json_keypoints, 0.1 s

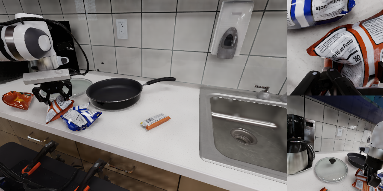R 368 202 33, 0 0 -100, -75 67 0, 55. Camera 9 -328 361, 83 31 -47, 35 -94 0
{"arm": {"points": [367.7, 201.3, 153.4, 395.6, 176.5, 33.3, 339.5, 226.8, 33.5]}}

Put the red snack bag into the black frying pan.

{"arm": {"points": [366.2, 202.8, 156.9, 388.7, 182.8, 36.9, 343.6, 223.2, 37.0]}}
